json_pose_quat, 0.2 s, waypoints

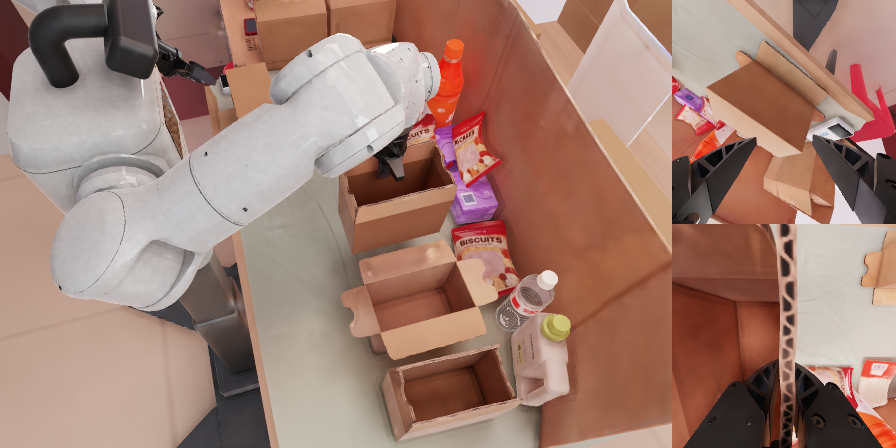R 418 26 239, -4 3 -100, 0 100 3, 5. L 95 482 174, 66 2 -75, -47 79 -40, 83. Camera 159 -496 993, 15 49 -86, 96 -28 0
{"right": {"position": [0.418, 0.026, 0.239], "rotation": [0.022, -0.001, -1.000, -0.015], "gripper": 0.005}, "left": {"position": [0.095, 0.482, 0.174], "rotation": [0.338, -0.308, 0.882, -0.109], "gripper": 0.083}}

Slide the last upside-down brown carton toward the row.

{"right": {"position": [0.418, 0.026, 0.228], "rotation": [0.023, -0.001, -1.000, -0.016], "gripper": 0.000}, "left": {"position": [0.097, 0.483, 0.175], "rotation": [0.338, -0.350, 0.865, -0.123], "gripper": 0.082}}
